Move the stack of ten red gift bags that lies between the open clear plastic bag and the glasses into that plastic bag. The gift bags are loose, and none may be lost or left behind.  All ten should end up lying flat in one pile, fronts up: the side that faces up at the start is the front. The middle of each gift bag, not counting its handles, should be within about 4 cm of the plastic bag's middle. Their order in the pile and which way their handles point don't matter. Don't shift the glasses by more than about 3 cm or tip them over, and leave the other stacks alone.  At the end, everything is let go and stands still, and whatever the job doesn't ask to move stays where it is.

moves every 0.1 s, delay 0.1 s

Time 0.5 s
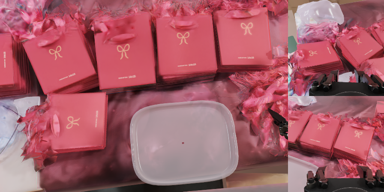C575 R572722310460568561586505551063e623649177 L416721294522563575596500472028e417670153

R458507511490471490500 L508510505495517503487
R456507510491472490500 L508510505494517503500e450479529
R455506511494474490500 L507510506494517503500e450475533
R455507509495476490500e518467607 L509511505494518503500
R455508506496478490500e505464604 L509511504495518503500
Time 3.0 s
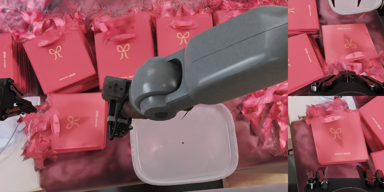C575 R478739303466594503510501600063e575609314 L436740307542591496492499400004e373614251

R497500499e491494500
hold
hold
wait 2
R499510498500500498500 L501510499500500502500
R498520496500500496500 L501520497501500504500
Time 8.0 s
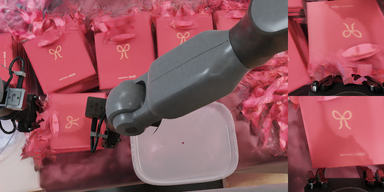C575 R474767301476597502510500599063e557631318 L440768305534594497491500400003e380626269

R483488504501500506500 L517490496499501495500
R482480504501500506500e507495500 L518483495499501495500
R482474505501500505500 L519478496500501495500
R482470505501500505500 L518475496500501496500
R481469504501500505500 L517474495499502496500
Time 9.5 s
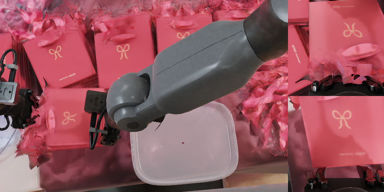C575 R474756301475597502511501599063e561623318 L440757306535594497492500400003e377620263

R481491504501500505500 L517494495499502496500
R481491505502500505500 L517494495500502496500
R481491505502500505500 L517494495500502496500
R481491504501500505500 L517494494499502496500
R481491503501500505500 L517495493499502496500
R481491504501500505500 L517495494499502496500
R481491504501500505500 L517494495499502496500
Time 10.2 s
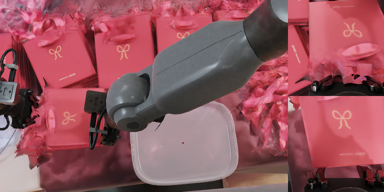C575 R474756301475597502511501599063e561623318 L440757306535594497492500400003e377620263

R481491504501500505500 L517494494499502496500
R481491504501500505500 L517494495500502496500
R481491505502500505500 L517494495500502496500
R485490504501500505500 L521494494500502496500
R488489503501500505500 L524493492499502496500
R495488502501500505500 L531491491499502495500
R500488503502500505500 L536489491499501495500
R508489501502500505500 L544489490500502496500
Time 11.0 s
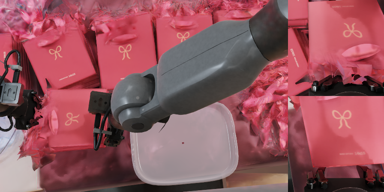C575 R477755300474597502510501599063e564622318 L443757305535594497492500400003e378620264

R513489500501500505500e518485496 L549490489500502496500
R520490498501500504500e523483495 L556491487499502495500
R524490498501500504500 L559492487499502495500
R527491496501500505500 L562491486500503495500
R528491496501500505500 L564491486500503495500
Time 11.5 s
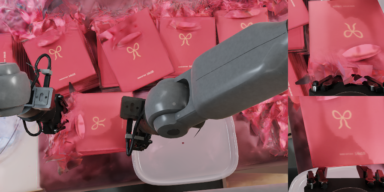C575 R494755298475597502510500600063e575616315 L460756302534594497493499400003e383622272

R529492495501500505500e530484488 L564491486500503495500
R528492495501500505500e530483487 L564491487500503495500
R529491495501500505500 L564490486500502495500
R528491494500500505500 L564490487500502495500
R527491494500500505500 L562490487500503495500
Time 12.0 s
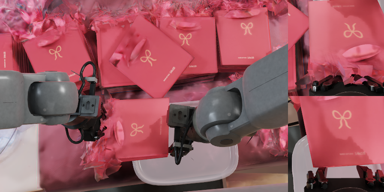C575 R516755294475597502509500600063e591610309 L482756298534594497494499400003e393628284

R525491495501501505500 L561489488500503495500e536504528
R520492495501501505500 L556489489500502495500e537498526
R514491497501500506500 L549491490500502495500
R505490499501500506500e525495481 L541492492500502495500
R503491500501500505500e522497483 L538491493500502495500e528494516
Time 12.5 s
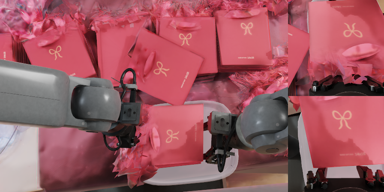C575 R535755291475597502509501600063e604606301 L501756295534594497493499400003e407630295

R497493501502500505500 L532491495500502495500e529487515
R491493502502499505500 L527493495501503495500
R485498502501499506500 L520500495500502496500
R482504502501499506500 L517506495500501496500e516500507
R481510503501499506500 L517510496500501496500e518502508
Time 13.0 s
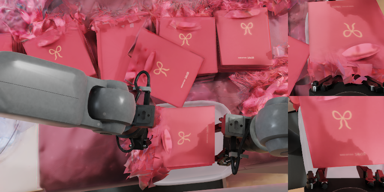C575 R541756290476597502510500600063e610606298 L507757294535594497493500400003e416629300

R480513503501499506500 L515512496500502496500
R480512504501499505500 L515512497500501495500
R480509503501499505500 L515510496499501496500
R480504504502499505500 L515505497500501496500e511504504
R481500504502499505500 L516500497500502496500e510500504
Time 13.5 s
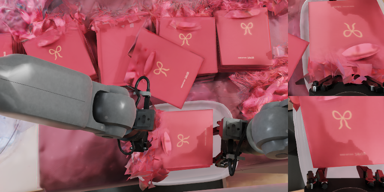C575 R541765290475597502510501599063e608613301 L507766294535594497493500400003e420632301

R480496504501499506500 L515496496500502496500
R480493504501499506500 L515494497500501496500
R480492504501499505500 L516493497500501496500
R481492504501499505500 L516493497500501496500
R481492504501499505500e503501498 L516493496500501496500
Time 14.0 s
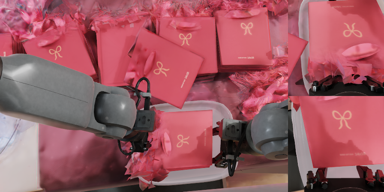C575 R541766290475597502510501599063e607615302 L507767294534594497493500400003e422632302

R481492504502499505500 L516493497500501496500
R481493504502499505500 L516493497500501495500
R481493503501499505500 L516492496499501495500
R481492503501499505500 L516492496499501496500
R481492505501499505500 L516492497500501496500
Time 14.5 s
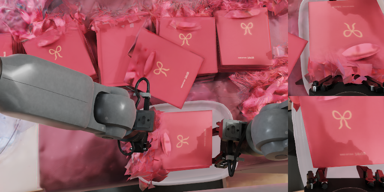C575 R541766289475597502510501600063e608615302 L507767294535594497493499400003e422633302

R481492505502499505500 L517492498500502496500
R486494504501499503500 L512494498500502497500
R491495503501499501500 L507496498500501499500
R497496502501499498500 L501498498501501502500
R504497501501499496500 L494499499501501504500
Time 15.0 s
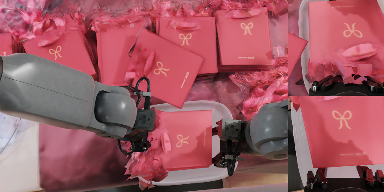C575 R541766290476597502510500600063e608615302 L506767294533594497492499400003e422632302

R505494501 L494494499
R505491501 L493491500e501486500
R507478500 L490478500500500501540e494475497
R510466500 L486467501500500501540
R511454502500500500526 L483455501500500500540
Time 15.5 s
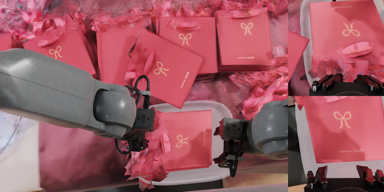C575 R543760289479598502509500600063e609609299 L503761294531595497492500400023e422624302

R513448503501501500526 L481449500500500500540
R511454505502501500520e521459457 L485455500500500500540e488452484
R508463505502501501506e516469462 L489465500500501500532e496458487
R503480505 L492483499500501500517
R501493504 L496495499500500500506
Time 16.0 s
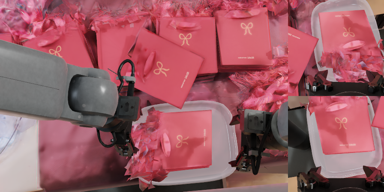C575 R548740289478598502509500600089e617590283 L497741295531595497491500400086e415605296

L497501498
L498500499
L498500499
L498500499
hold
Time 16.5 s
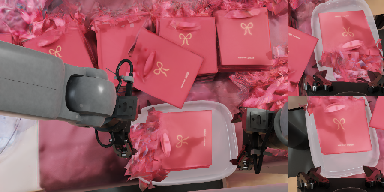C575 R548739289478598502509500600089e617589281 L496740294531595497491500400089e414604295

hold
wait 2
R498500504501501500460 L494499502500498498500
R496500508501502499460 L488498503500496497500
R492501515502504499463 L476496505500492494500
R490502522504505499482 L469494506500490492500e458495470
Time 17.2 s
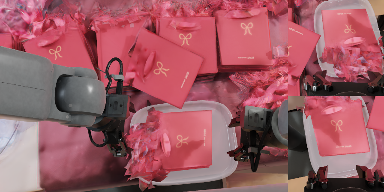C575 R547739291478598504512498599055e617590283 L492740295534594499496500400089e408604291

R489503524505506498493e485504519 L461494507500488491500e453496462
R488503523505507498500e480502522 L462493506500488490500
R487503523504506498500 L461494506500488491500
R487503523504505498500 L462494507501488491500
R488503524505506498500 L462493508502488490500e459511444
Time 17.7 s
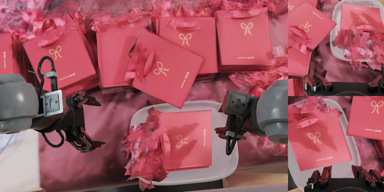C575 R541740303482597515525490596044e611593290 L474736299549587508516500401089e386604270

R487504523505506498500e476503521 L460494509502488491500e462514440
R487504522504506498500e472500521 L460494510503488491500
R487503524504505498500 L461493511503488491500
R488502521504505498500 L465495509503489492500
R489502518503504498500 L469496509503490494500
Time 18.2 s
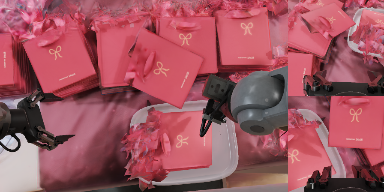C575 R536741315487596525536481591044e601595299 L456733302560576523536499407089e370610241

R491502512502502499500e481499511 L479497505502493496500
R494502509502501499500e483497508 L486498504502496497500e494513475
R498501504 L493498502e497508486
L496500502
hold
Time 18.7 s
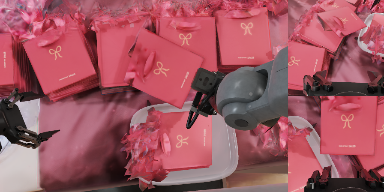C575 R533742320489595528539478589044e595596302 L448732304562572531545499411089e367616227

hold
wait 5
R500503500
R499505501501501500500
R498506502
R498506500
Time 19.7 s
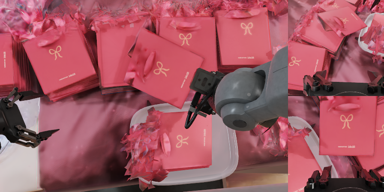C575 R533743320490595529540477589044e594597303 L448731304562572531544500410089e367616227

R498506501501500499500
R498506501e490505507
R498507500501500499500
R499506501
R499505500
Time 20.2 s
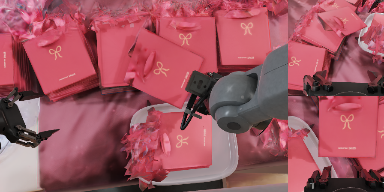C575 R532746321491595531540475588044e591599306 L448731304562572531544500410089e367616227

R499505501
R499505502
R499506501
R498506502
R498506501
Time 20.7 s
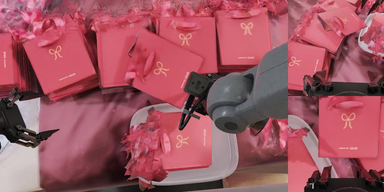C575 R531748322491595531540475588044e589601307 L448731304562572531544500410089e367616227

R498506502
R498506501
R498506502
R498505501
R498505501
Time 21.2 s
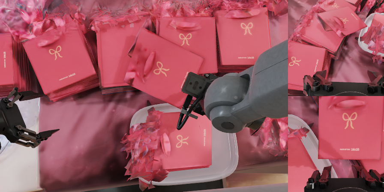C575 R531751322492595531540475588044e588604309 L448731304562572531544500410089e367616227

R498505501
R498506502
R498506502
R499506502
R499504501
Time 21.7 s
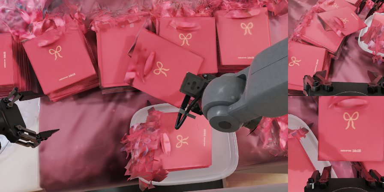C575 R530754323491595531540475588044e587606310 L448731304562572531544500410089e367616227

R497504501
R496504502
R497503502
R497501501
R495499501
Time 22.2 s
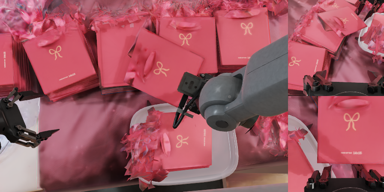C575 R529756324492595531540475588044e585608311 L448731304562572531544500410089e367616227

R494499501500501500500
R494500501500502500500e500505501
R494500501e500506501
R494500501500502501500
R494500501
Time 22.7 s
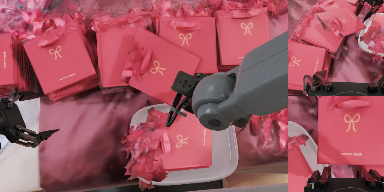C575 R526755324492595531541475588044e584609312 L448731304562572531544500410089e367616227

R494500500500502500500
R493500501499502500500
R493500501
R494500501500502500500
R494500499500502500500
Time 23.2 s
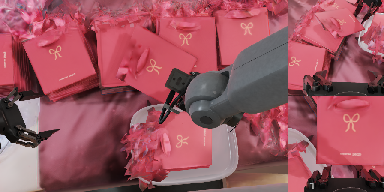C575 R523755325493595531545476586044e583610312 L448731304562572531544500410089e367616227

R493500499499502501500
R494500500
R494500501500502500500
R493500500500503500500
R492500500
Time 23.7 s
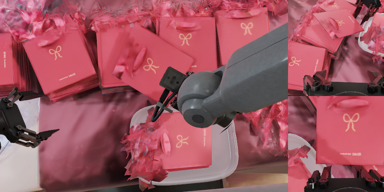C575 R521755325494595530548476584044e581611313 L448731304562572531544500410089e367616227

R494500500499502501500
R494500500
R493500500499503501500
R493500500500503500500
R493500500500503500500
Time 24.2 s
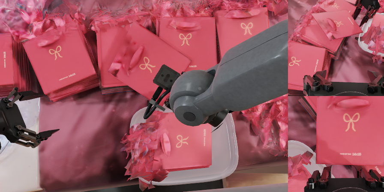C575 R518755325494595529552478582044e579612314 L448731304562572531544500410089e367616227

R492500500499502501500
R493500500499502501500
R494500500500503501500
R493500499500503501500e501508501
R493500499499503501500e502509501
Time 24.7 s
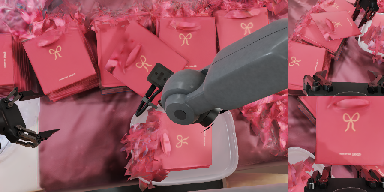C575 R515755325495596529556479580044e578614315 L448731304562572531544500410089e367616227

R494501499499503500500
R495500500499503500500
R493500499499503501500
R493500500499503501500
R494501500500503500500
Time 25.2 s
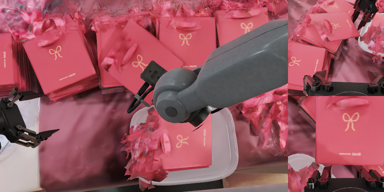C575 R512755324496596527561481577044e577617315 L448731304562572531544500410089e367616227

R494500500500503500500e501509501
R493500499499503501500e503510501
R494501498499504501500
R495501500499504501500
R493500499499503501500
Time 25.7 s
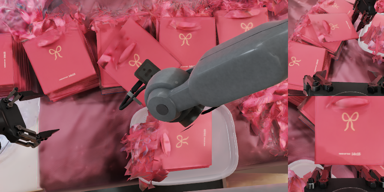C575 R509756324497596527566482573044e576620316 L448731304562572531544500410089e367616227

R493500500499503501500
R494500500500503501500
R497500500e503507500
Re505505500
hold
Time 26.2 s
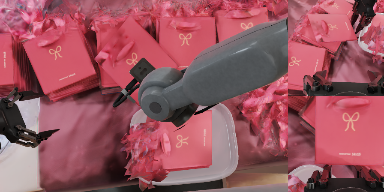C575 R507756324497596527569483570044e576622316 L448731304562572531544500410089e367616227

hold
hold
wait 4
R496498498499504501513
R491497496498507502513
R487498496498508502510
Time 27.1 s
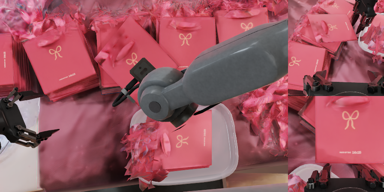C575 R506755323497597525572484568050e576623316 L448731304562572531544500410089e367616227

R486500497499507502500
R486501497500507502500e496514502
R488502497499507501500e497516501
R488502497499507502500
R489501500499506502500
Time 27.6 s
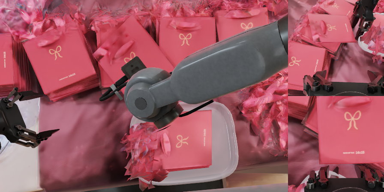C575 R501755321498597524580487558056e574627317 L448731304562572531544500410089e367616227

R490501499499506501500
R490501501500506501500
R488501500500507502500e499516500
R488501500499508502500e501520499
R488501499498509503500
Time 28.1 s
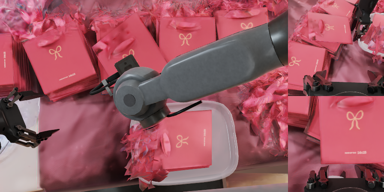C575 R497755321499597523586490549056e573632317 L448731304562572531544500410089e367616227

R489501501499508502500
R489500502499508502500
R488500502499507502500e501520498
R489500502500507502500e503523497
R491502500499507502500
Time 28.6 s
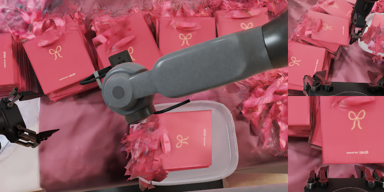C575 R492755322498598522592493538056e572639317 L448731304562572531544500410089e367616227

R494501500499504502500
R494500502500504502500
R493499502500505502500e502513498
R495500501499504501500e502515497
R495501500499503501500
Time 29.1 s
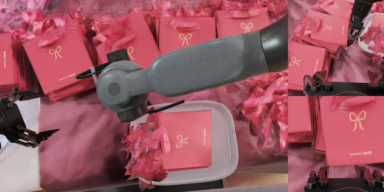C575 R489755322497598521595496530056e573644316 L448731304562572531544500410089e367616227

R496501502500504501500
R497500501500503501500
R498500500
hold
hold
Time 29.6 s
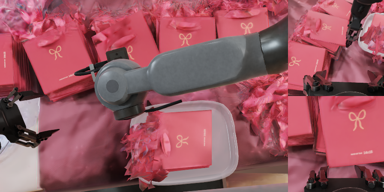C575 R488755323497598521596497527056e573646316 L448731304562572531544500410089e367616227

R499499495
R499498491
R500490492500500501500
R501483496500499503500
R507474506500499508500
R514471511500499511500
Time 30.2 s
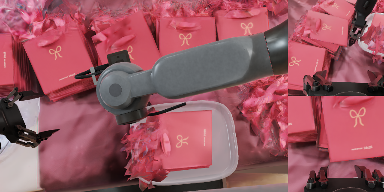C575 R488751320493598520596501528056e578644314 L448731304562572531544500410089e367616227

R529473521501500514500e572490475
R539476526501500515500e582491463
R545489526500502512500
R542499524500502508500
R530509515500502503500
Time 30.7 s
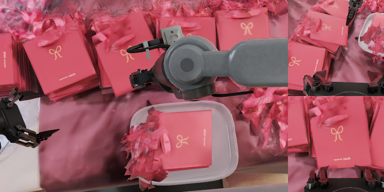C575 R500741329470593520592523531056e606640304 L448731304562572531544500410089e367616227

R521514509
R509513502
R505511500
R502506499
R501503499
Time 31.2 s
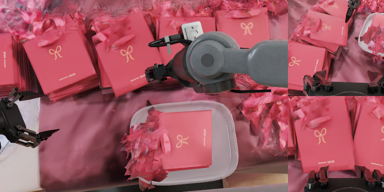C575 R507745333469593520592524529056e613641299 L448731304562572531544500410089e367616227

hold
hold
R502501502
R504500504
R504500503
R504501503
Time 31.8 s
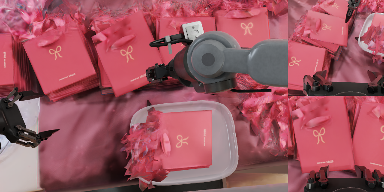C575 R507746333469593520592524529056e613641299 L448731304562572531544500410089e367616227

R503502502
R503503502
R502504500
R502504500
R501504499
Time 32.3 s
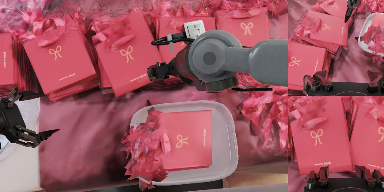C575 R508747334469593520593524529056e613641299 L448731304562572531544500410089e367616227

R501504500
R501504499
R500503500
R500503499
R500504500
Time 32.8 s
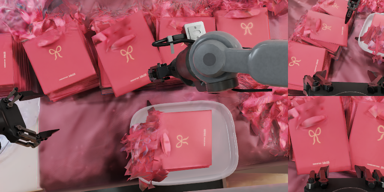C575 R509748334470593520593524529056e613641299 L448731304562572531544500410089e367616227

R500504500
R499504500
R499503500
R500504499
R500504500
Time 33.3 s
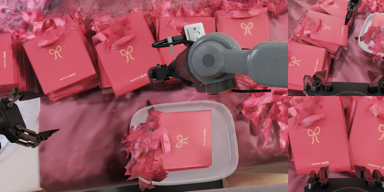C575 R508750334470593520593524529056e612642299 L448731304562572531544500410089e367616227

R499502499
R498500499
R496500499500501500500
R495500498
R500500500
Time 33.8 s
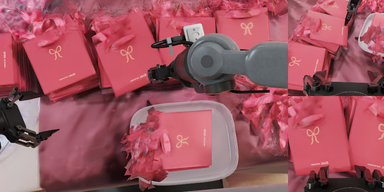C575 R508750334470593520593524528056e612643299 L448731304562572531544500410089e367616227

R500500500
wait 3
R500499500
hold
R497499499500501500500
R495499499500502500500
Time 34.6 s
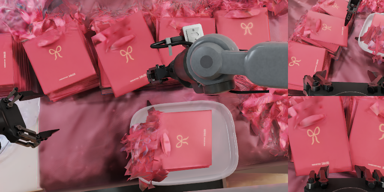C575 R508750334470593520593524528056e612643299 L448731304562572531544500410089e367616227

R494499499
R493499498
R493500497500501500500
R493500498
R492500497500501500500
